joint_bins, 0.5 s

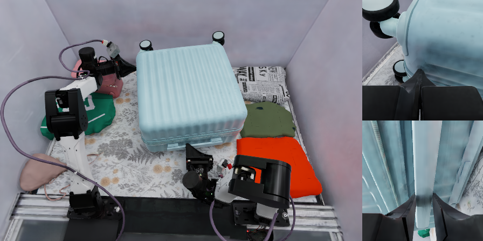R joints 74 105 20 58 71 114, 233 -37 81, 99 3 -15, -15 -6 -99, 25. L joints 7 133 98 22 70 12, 578 222 168, 45 -89 -8, -89 -46 1, 0. Camera -97 -3 847, 51 0 -86, 3 -100 1

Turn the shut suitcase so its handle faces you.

128 133 133 133 125 124 0 126 143 155 114 133 131 0
